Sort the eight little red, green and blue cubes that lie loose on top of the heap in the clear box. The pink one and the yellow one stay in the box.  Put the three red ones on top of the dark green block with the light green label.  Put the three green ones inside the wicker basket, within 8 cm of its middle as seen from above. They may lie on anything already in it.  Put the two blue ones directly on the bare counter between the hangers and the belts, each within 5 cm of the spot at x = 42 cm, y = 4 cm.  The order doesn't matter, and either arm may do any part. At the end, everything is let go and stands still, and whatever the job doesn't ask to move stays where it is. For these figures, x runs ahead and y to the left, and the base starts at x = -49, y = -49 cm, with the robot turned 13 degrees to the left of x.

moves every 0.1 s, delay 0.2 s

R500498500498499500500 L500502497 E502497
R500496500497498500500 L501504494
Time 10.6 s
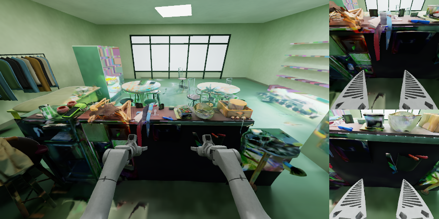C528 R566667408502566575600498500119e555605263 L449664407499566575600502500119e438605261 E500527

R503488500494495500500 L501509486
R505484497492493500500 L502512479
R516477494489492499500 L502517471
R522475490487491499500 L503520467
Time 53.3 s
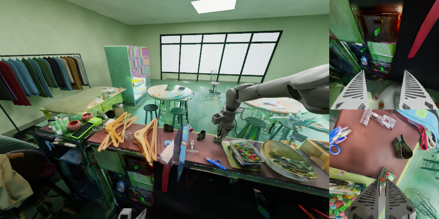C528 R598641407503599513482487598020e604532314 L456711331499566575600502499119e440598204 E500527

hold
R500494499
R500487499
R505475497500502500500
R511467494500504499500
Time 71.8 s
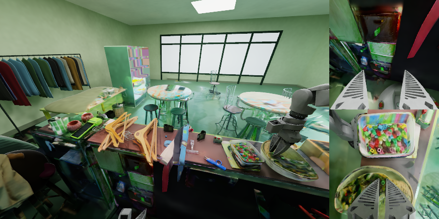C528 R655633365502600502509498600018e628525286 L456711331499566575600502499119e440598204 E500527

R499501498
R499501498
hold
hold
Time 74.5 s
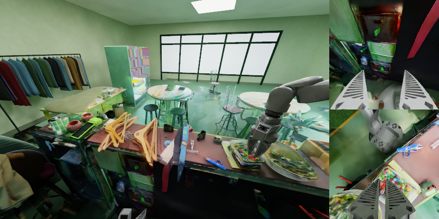C528 R617628357500600500440500580018e630518279 L456711331499566575600502499119e440598204 E500527

R500504500
R500504501
R500505501
R501506501
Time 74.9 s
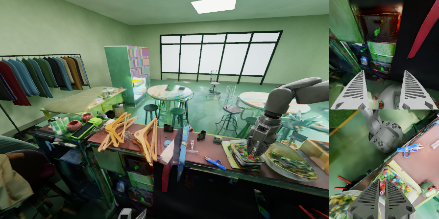C528 R617629357500600500439500579018e630518279 L456711331499566575600502499119e440598204 E500527

R501506502
R501506502
R501506502
R501505502
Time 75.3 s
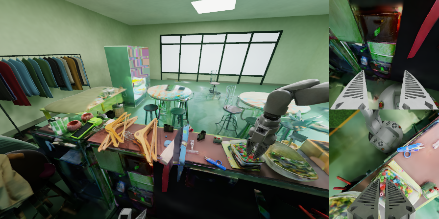C528 R617631357500600499439500579018e630518280 L456711331499566575600502499119e440598204 E500527

R501505501
R501505501
R500505501
R500506501
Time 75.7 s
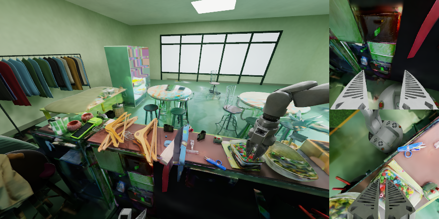C528 R617633357500600499439500579018e630519280 L456711331499566575600502499119e440598204 E500527

R501504501
R501504501
R501505502
R500504502
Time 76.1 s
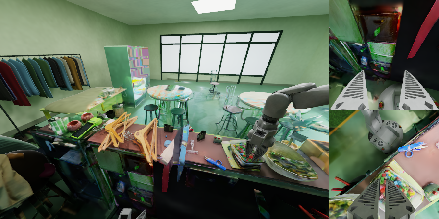C528 R617635357500600499439500579018e630519281 L456711331499566575600502499119e440598204 E500527

R501504501
R501504501e501506499
R501503501
R501505498
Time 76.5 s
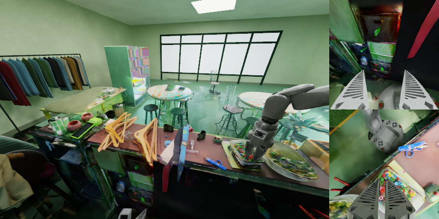C528 R617636358500600500439500579018e630520281 L456711331499566575600502499119e440598204 E500527

R501504499
R501502500
hold
hold
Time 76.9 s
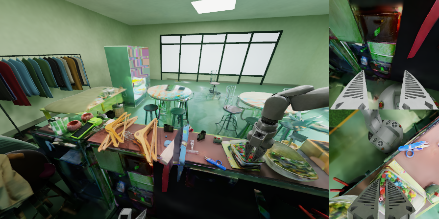C528 R617637357500600499439500579018e630521281 L456711331499566575600502499119e440598204 E500527

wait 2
R500500501501500500482
R500500501501500500482
R499500500500500500492
R500500500500500500492
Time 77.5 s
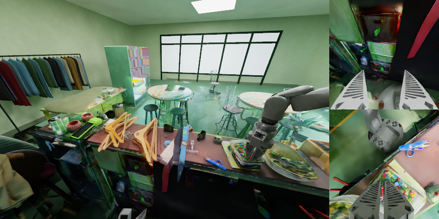C528 R617637357500600500439500579008e630521281 L456711331499566575600502499119e440598204 E500527

R500501500500500500492
R500496499
R500491500
R500482500
R499477499
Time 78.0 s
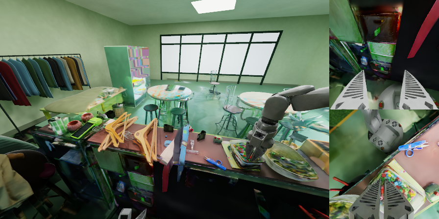C528 R617636358500600500439500579008e630521280 L456711331499566575600502499119e440598204 E500527

R498479500
R497484500
R497492499
R498497499
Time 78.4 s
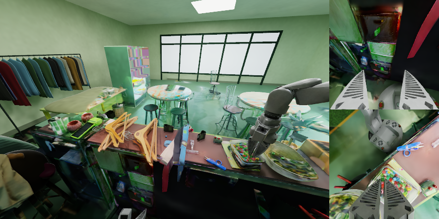C528 R618628358501600501439500580008e630519278 L456711331499566575600502499119e440598204 E500527

R498499499
R498499498
R499499499
hold
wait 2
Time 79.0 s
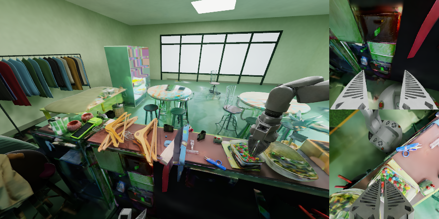C528 R617627358500600501439500579008e631519278 L456711331499566575600502499119e440598204 E500527

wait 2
R505499500500503500492
R510497500500505500492
R522496500500512500492
R531496501500517500492
R541497501500522500492
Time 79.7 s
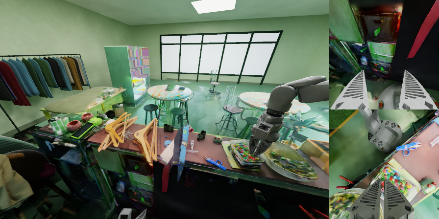C528 R621626357500600500445500584008e631520277 L456711331499566575600502499119e440598204 E500527

R546499500500525500492
R549501500500527499492
R549503498500526499492e500501502
R544507498500523500492
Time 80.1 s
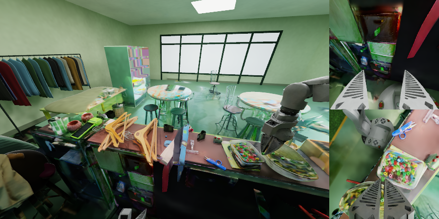C528 R638625358500600500476500597008e631521276 L456711331499566575600502499119e440598204 E500527

R540508502500520499492
R528515500500514499492
R519521498500509499492
R509519499500505500492
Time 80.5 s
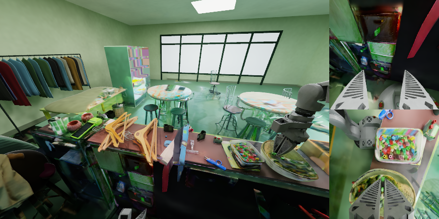C528 R653628357500600500503500600008e631523277 L456711331499566575600502499119e440598204 E500527

R504515500
R501508500500500500514
R501504500500500500511
R501501501500500500509
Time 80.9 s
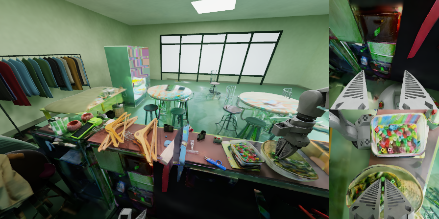C528 R655633357500600500507500600009e631525279 L456711331499566575600502499119e440598204 E500527

hold
hold
hold
hold
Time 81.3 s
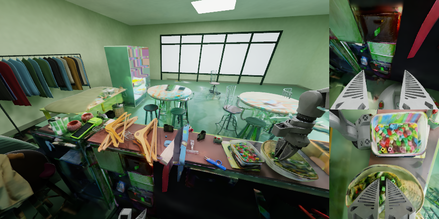C528 R655634357500600500507500600017e631524279 L456711331499566575600502499119e440598204 E500527

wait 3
R500497501
R500494501
R496489500500503500500
R493485500500506500500
R486486499500514499505
R480489499500519499505
R471493499500525500500
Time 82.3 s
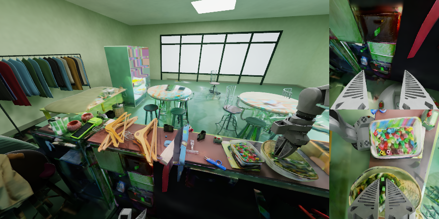C528 R652629357501600500516500599019e631523277 L456711331499566575600502499119e440598204 E500527

R468496498500529501500
R465498497500532500500
R463498498500533499500
R464499496499533499500
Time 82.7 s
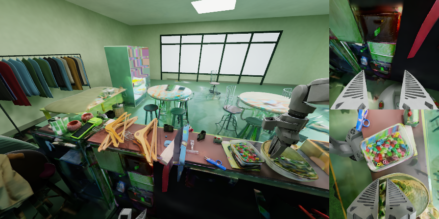C528 R639628357499600500554500584021e631521277 L456711331499566575600502499119e440598204 E500527

R465503492498533499500
R468506489497532499500
R471508485496531499500
R477509484496526499500
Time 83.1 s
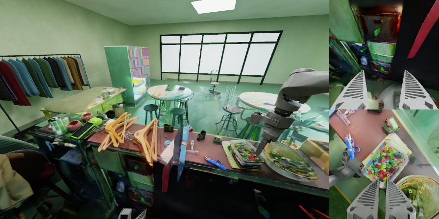C528 R622625359499600503586500551021e629521282 L456711331499566575600502499119e440598204 E500527

R480508485496524499500
R484502493498519499500
R488500497499515498500e497486504
R496500499499508498500e498486502
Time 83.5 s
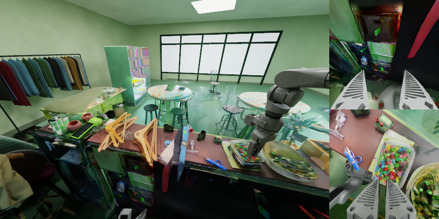C528 R613628355498600500597501524021e627523287 L456711331499566575600502499119e440598204 E500527

R501491511503502499500
R500496505
hold
hold
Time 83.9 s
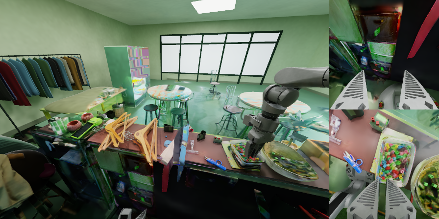C528 R611628354500600500599500517021e627521287 L456711331499566575600502499119e440598204 E500527

hold
hold
hold
hold
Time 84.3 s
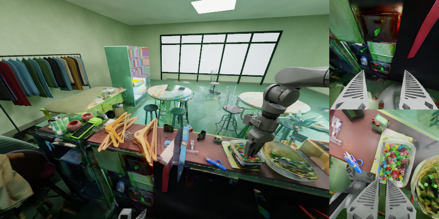C528 R611628355499600500599501517021e627521287 L456711331499566575600502499119e440598204 E500527

R502501500500504499478
R502503500500508499478
R500504502500510500494
R500506503500510500500e498491502
R500508502500506500500e498492502
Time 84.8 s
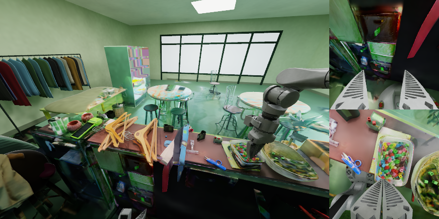C528 R612629354500600500600500508000e627520287 L456711331499566575600502499119e440598204 E500527

R499506506
R497508503
R499511499
R499509499
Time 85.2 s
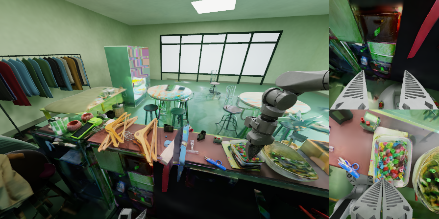C528 R612632355501600500600499503000e627519287 L456711331499566575600502499119e440598204 E500527

R498506500e498495502
R498503500e498493502
R499498503
R498498503
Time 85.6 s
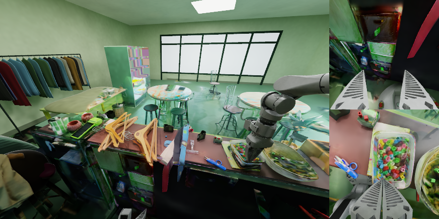C528 R613635354501600499600499502000e627519288 L456711331499566575600502499119e440598204 E500527

hold
hold
R499502500
R500502500
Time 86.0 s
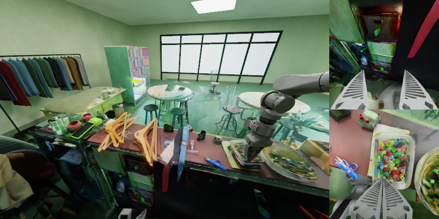C528 R612635355501600500600499503000e626518288 L456711331499566575600502499119e440598204 E500527

hold
R500502499
R500508499
R500510499
R500506499
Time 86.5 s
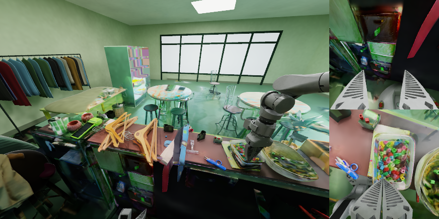C528 R612636355500600500600500503000e626518288 L456711331499566575600502499119e440598204 E500527

R500501499
R500498499
R500496499
R500497499
R499500499
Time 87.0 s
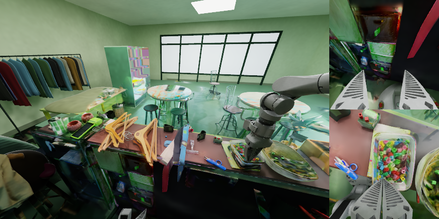C528 R613636355501600500600499503000e626518288 L456711331499566575600502499119e440598204 E500527

R499503499
R499504500
R499505502
R499504504
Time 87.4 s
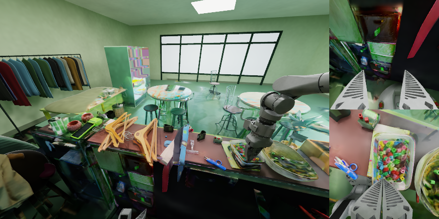C528 R613636355501600500600499503000e626518288 L456711331499566575600502499119e440598204 E500527

R499503505
R499500505
R500499503e496492506
R499500503e495492507
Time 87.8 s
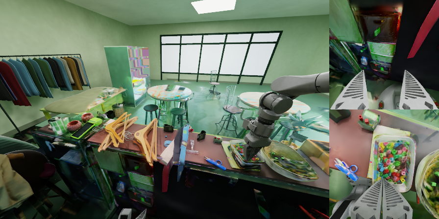C528 R612636357500600500600500503000e625518290 L456711331499566575600502499119e440598204 E500527

R499498505
R499498505
R498501504
R497504503
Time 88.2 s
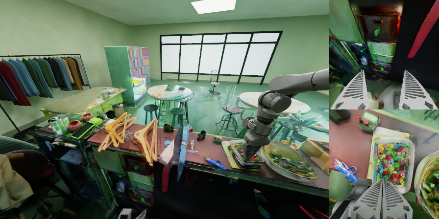C528 R613635359501600500600499503000e624516292 L456711331499566575600502499119e440598204 E500527

R498505502
R499503502e497495505
R499503501e497495504
R499499502
